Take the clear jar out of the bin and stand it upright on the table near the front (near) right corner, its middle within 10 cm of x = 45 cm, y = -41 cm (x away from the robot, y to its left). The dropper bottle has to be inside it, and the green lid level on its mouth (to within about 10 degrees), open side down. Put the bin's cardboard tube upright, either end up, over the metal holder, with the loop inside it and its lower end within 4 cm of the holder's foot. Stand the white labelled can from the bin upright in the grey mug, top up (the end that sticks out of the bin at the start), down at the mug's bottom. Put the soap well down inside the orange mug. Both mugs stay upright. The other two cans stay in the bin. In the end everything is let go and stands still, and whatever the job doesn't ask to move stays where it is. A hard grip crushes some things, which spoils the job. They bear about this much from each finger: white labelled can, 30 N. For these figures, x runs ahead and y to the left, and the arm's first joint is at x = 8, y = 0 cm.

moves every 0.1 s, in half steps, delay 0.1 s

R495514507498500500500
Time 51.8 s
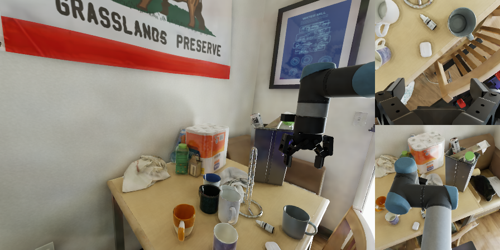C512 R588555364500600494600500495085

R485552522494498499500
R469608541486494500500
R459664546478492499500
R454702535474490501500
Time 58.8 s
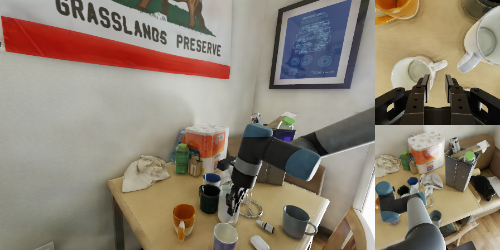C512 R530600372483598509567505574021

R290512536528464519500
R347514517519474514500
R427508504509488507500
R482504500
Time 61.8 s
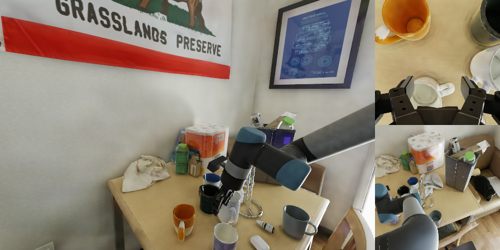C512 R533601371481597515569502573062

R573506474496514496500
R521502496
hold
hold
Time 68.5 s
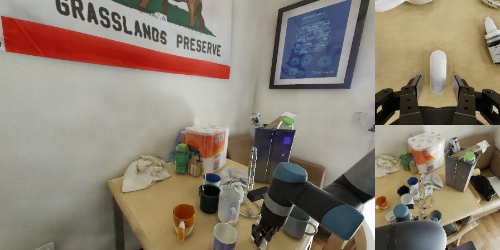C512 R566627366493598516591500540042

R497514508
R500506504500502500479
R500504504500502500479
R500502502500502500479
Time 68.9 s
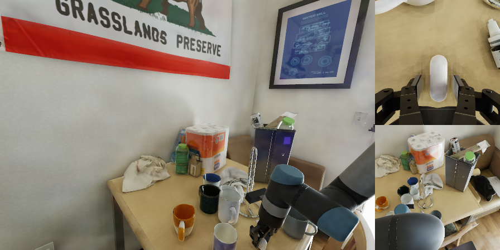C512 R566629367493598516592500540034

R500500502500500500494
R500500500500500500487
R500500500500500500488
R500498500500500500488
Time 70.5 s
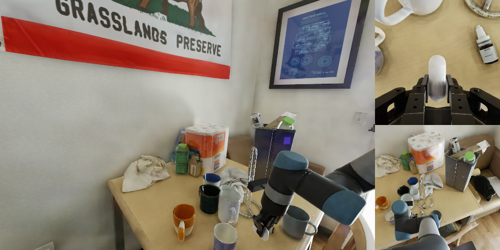C512 R566618366493599516592500540021

hold
R494490503498498500490
R479470510494492497490
R458440517491486495490
R446414518489480493490
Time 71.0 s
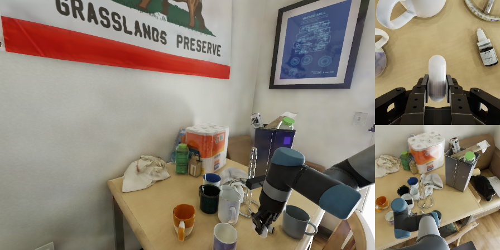C512 R564615368494599513591500542021

R444398514489478493490
R453402505491480495490
R468428498492486497490
R484466496496494500490
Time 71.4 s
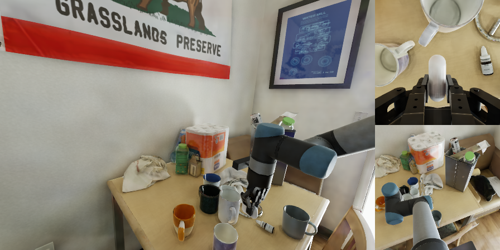C512 R555598370497600506585499553020

R496490498
R498500498
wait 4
R488498503500496500490
R452494519498486498490
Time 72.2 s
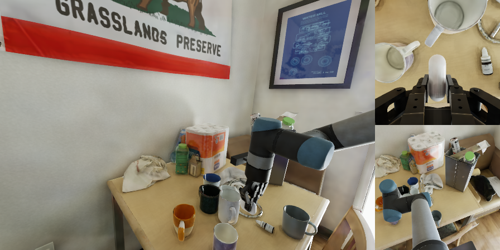C512 R554595370497600505584500554020

R399492535498474498490
R350498545496462496490
R320510542496456496490
R307524530494454495490
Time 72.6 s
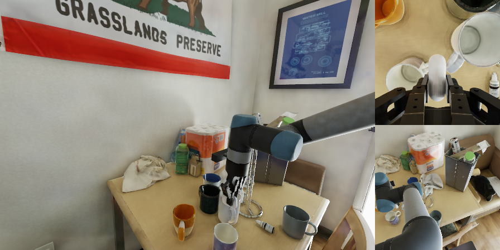C512 R530595377498600503571499571020

R317536515494458495490
R347538503496466498490
R400530497498478498490
R454516497500490500490
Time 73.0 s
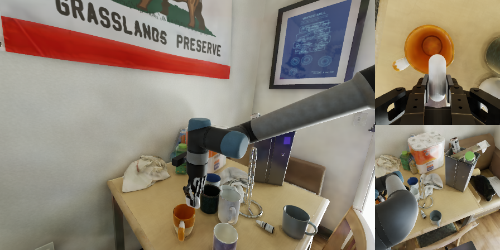C512 R502601378500600500553500585020

R488506499
hold
hold
hold
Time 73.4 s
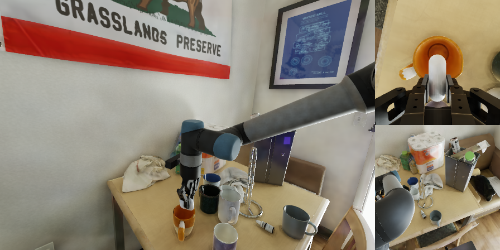C512 R500601378500600500552500585020

R496510504
R491520505
R487528509
R485528508
R487528509
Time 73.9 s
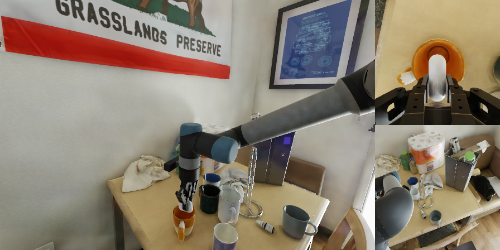C512 R499605379500600500552500585020

R489528505
R494528503
R496530502
R500532500
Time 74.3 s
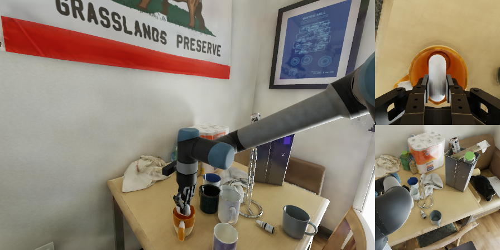C512 R497610380500600500552500585020

R500534500
R502534500
R500534500
R502526498
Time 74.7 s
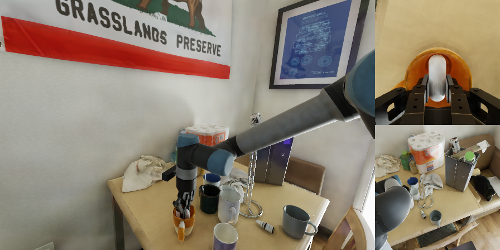C512 R497616380500600500552500585020

R502518500
R502510500
R502508500
R502504500498500498514
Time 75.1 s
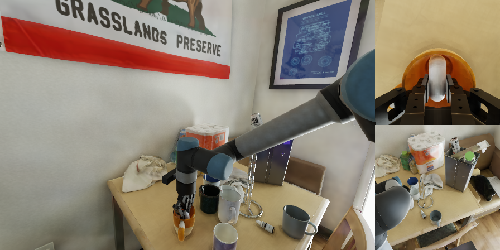C512 R497618380500600500552500585020

R502502500498500498508
R502502500500500500508
R502502500500500500505
R502492500500500500505
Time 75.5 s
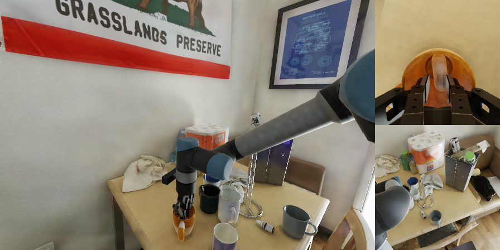C512 R497618380500600500552500585024

R502482500498500498505
R500474500500500500505
R500470502
R500466502
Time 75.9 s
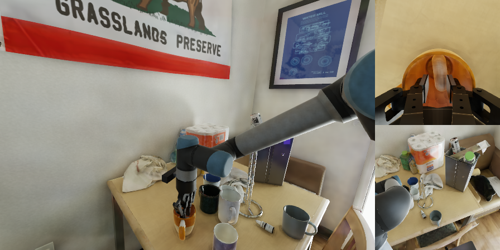C512 R497615380501600500552500585026

R500464502
R500464502
R498464504
R498462504
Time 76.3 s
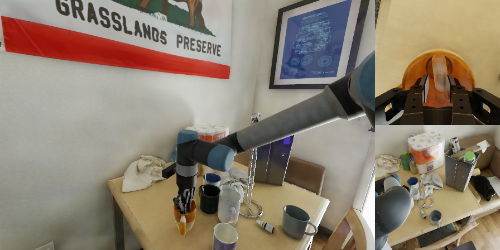C512 R498610379501600499552500585026

R498462504
R500472502
R498482504
R498490504
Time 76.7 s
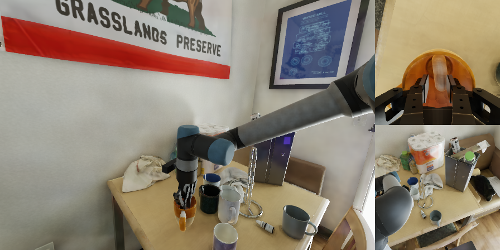C512 R498606380501600500552500585026

R498492504
R500494502
R500494502
R500494502
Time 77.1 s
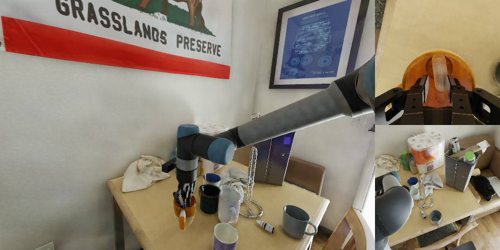C512 R497606380500600500552500585026

hold
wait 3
R500510500
R500522500
R500532500
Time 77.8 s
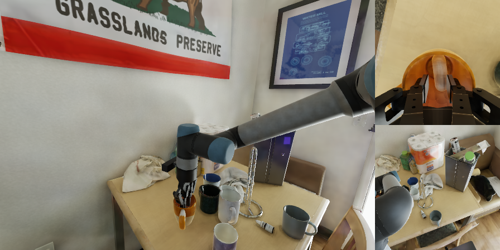C512 R497606380500600500552500585026

R502536500
R502538498
R502538498
R502538498
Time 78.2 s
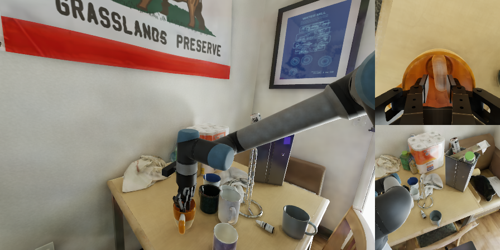C512 R497611380500600500552500585026

R502540498
R502534496
R502526496
R502518496
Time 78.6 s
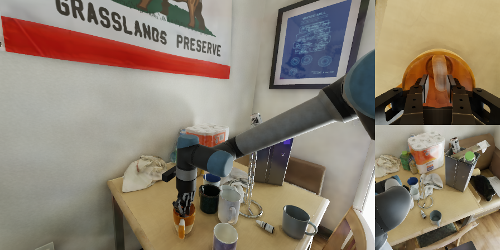C512 R497615380500600500552500585026

R502516496
R502514496
R502512496
R502510496498500498494
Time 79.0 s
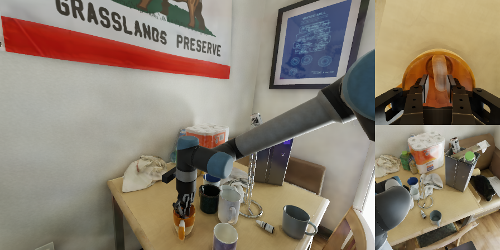C512 R497616380500600500552500585026

R502510496498500498494
R502508498500500500494
R500504498
hold
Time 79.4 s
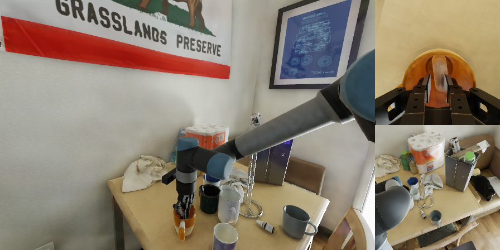C512 R497618380500600500552500585020

hold
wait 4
R500488500
R500476500
R500466500
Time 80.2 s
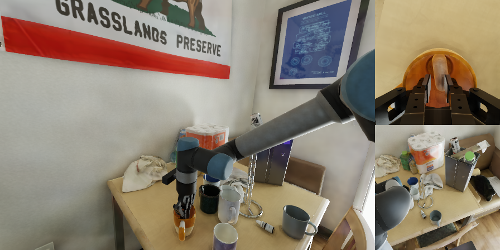C512 R497617380500600500552500585020

R500464502
R498464502
R498464502
R498464502
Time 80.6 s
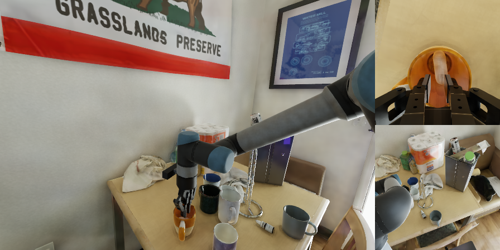C512 R498612380500600500552500585020

R500462502
R500462502500500500540
R500462502500500500540
R498462502500500500540
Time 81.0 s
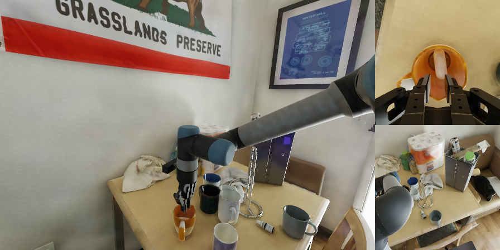C512 R498606380500600500552500585027

R498462502502500502539
R498474502502500502526
R500486502502500500514
R500496502
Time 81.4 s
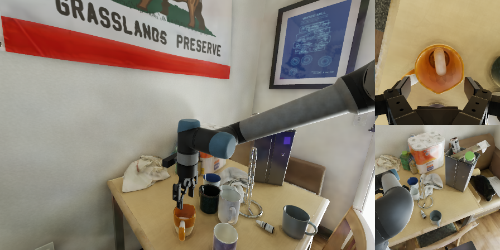C512 R497601380500600500552500585072

R500496502
hold
hold
R503488506502502502500
R520462520509508507500
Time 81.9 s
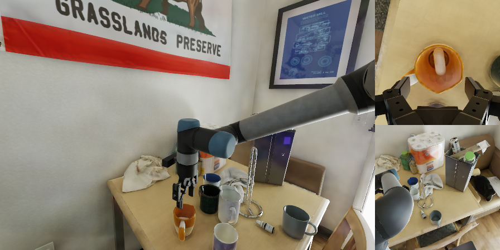C512 R497600380500600500552500585072

R544424539519516512500
R574384557530524518500
R601354566540532521500
R627334565547540526500
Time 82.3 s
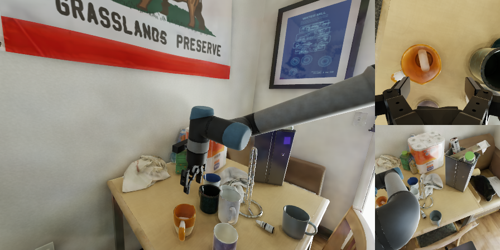C512 R506586387493599514561493579072

R651322556551546528500
R670320542553548532500
R685326523555550532500
R691340502554552534500
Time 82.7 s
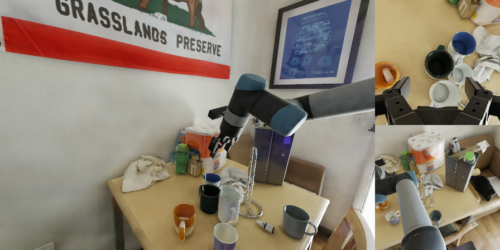C512 R533554396484587548582485555072

R689358481554552534500
R677380468551548532500
R658406460545542529500
R632430457537534524500
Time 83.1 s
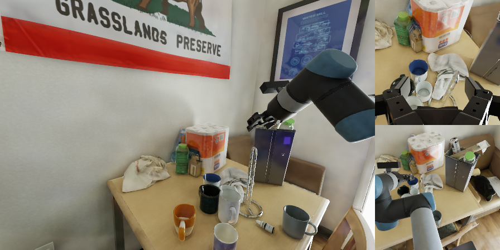C512 R566528393488562578597491522072

R601452461528526519500
R563472475517516512500
R529490489507508505500
R510500499
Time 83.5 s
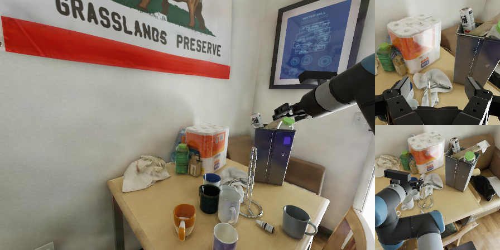C512 R582519387494547588600500507072

R502504500
R502504502
hold
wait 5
R501498512496502500500
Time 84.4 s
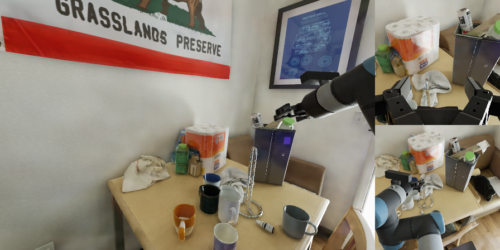C512 R583520387495547588600500506072

R505494545491504495500
R514490592481506492500
R530488638471508489500
R554490675463510490500
